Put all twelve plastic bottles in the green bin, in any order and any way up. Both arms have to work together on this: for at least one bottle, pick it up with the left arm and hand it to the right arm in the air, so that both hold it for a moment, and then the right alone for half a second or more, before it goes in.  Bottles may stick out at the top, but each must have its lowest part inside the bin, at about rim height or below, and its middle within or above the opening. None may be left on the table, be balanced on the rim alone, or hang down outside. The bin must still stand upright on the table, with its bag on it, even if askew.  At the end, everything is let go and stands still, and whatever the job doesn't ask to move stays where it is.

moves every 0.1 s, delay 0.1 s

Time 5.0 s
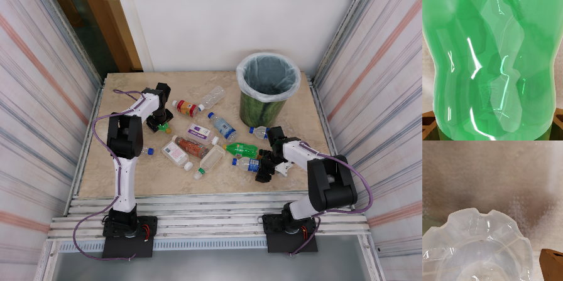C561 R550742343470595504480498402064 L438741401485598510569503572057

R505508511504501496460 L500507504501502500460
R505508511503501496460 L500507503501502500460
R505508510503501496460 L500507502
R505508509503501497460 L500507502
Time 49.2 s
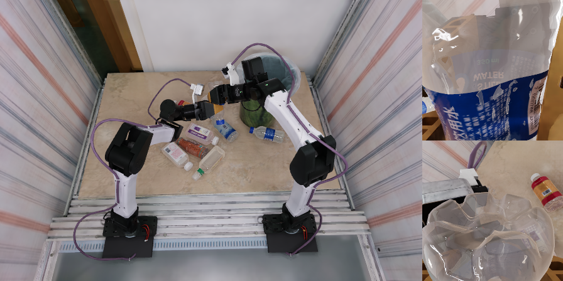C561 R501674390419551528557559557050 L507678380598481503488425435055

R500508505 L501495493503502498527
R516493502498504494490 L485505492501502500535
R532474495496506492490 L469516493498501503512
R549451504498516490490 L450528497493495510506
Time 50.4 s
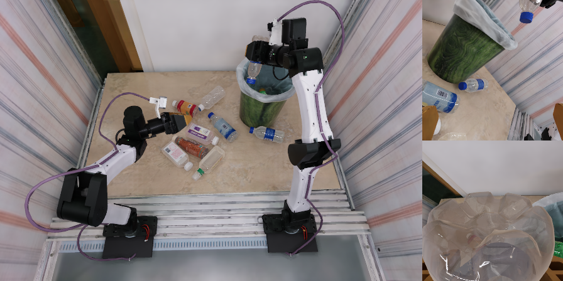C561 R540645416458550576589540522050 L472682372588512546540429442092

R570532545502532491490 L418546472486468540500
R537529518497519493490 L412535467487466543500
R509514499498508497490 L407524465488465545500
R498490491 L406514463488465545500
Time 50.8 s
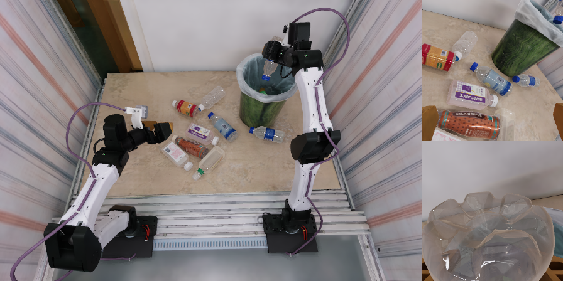C561 R559658429485555582595531496050 L450683364559537572578450462092

R495478489505500501490 L405511460488465545500
R498467488507500501490 L412514459487468541500
R500464489508500502490 L418515460486470538500
R501464489508500502490 L446511476490480524500
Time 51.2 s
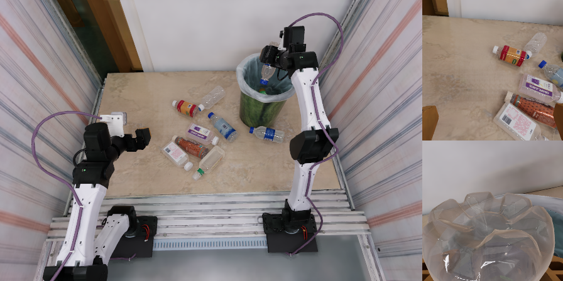C561 R558663429486559580595530494050 L427678355513551585599486493092

R500464489508500502490 L472505492494490512500
R500464489508500502490 L488504498496496504500
R500467490508500501490 L492504498496498502500
R500474492506500501490 L493504498497498501500
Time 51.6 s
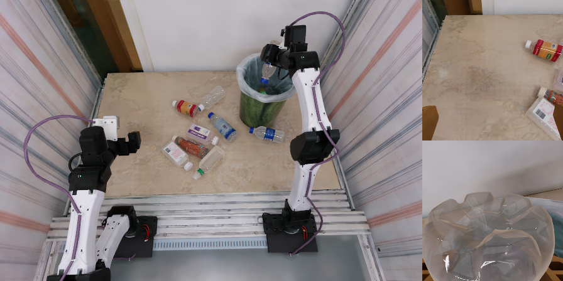C561 R558659428486556582595531495050 L419678352497553585600500504092

R500488496503500500490 L494503498497498501500
R499502501 L494503498497498501500
R499511503 L494503497497498501500
R499512503497499500490 L494503498497498500500
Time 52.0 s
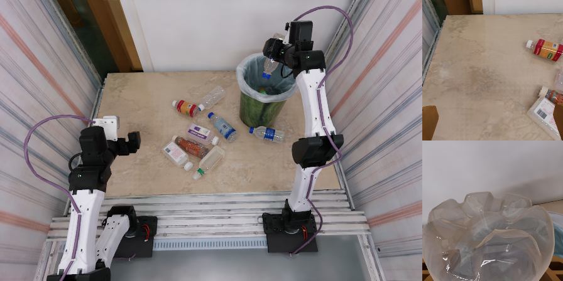C561 R558651426486550585595532497050 L419678352496553585600501504092

R499512503497499500490 L496503497497499500500
R499512503497499500490 L499504498
R499512503 L501503498
R499512503 L502502498
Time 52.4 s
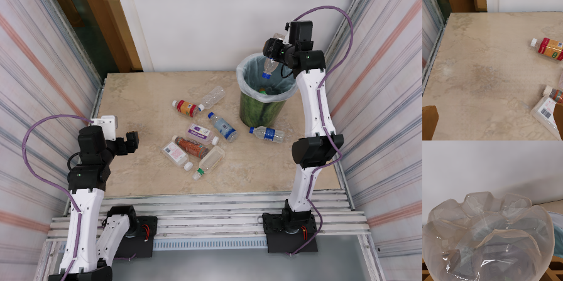C561 R558651426486550585595532497050 L417678351494555583600501506092

R500511503
R500511503
R500510503
R500509503
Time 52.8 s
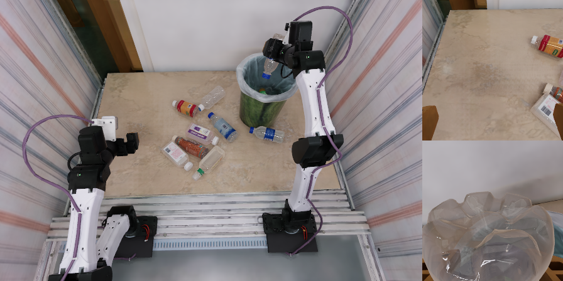C561 R558652426486551585595532497050 L417679351494556583600501506092

R500506501
R500503500
hold
hold
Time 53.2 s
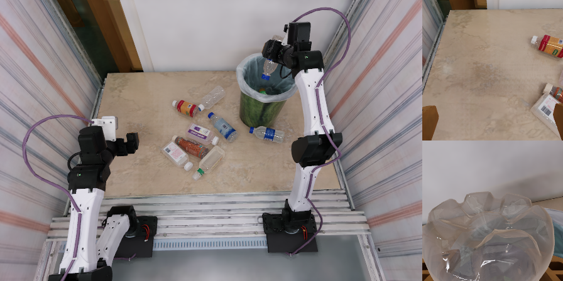C561 R558654427486552584595532496050 L417679351494556583600501506092

hold
R500518501495501498490
R501536503491502496490
R499560504485501495490
R495576505481501493490
R492582505480502494490
R491582503481503496490
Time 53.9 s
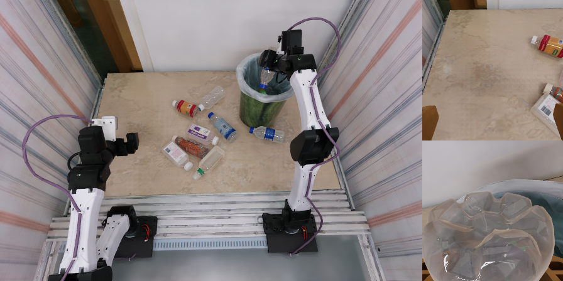C561 R557671428487564575595529492050 L417679351494556583600501506092

R491576501484504498490
R491570503487505500490
R490553505492504502490
R489540506495503503490
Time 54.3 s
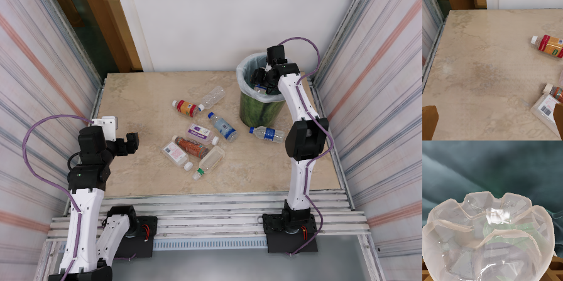C561 R553698428488579560596525486050 L417679351494556583600501506092

R491527504497502503490
R491520503498501503490
R493512502499501502522
R494507502500501502522
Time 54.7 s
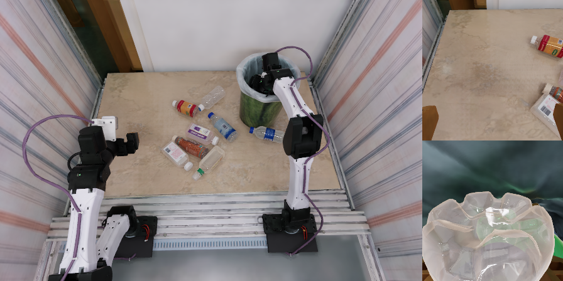C561 R552707428488582556595526483051 L417679351495556583600501506092

R494504502500500501519
R495503501
R495503500
R495503500
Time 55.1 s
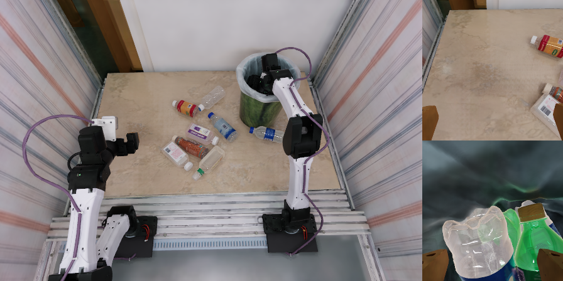C561 R551708429488582556595526482070 L417679351495556583600501506092

R501499500500501500500
R508495500501502499500
R509495500
R508495500
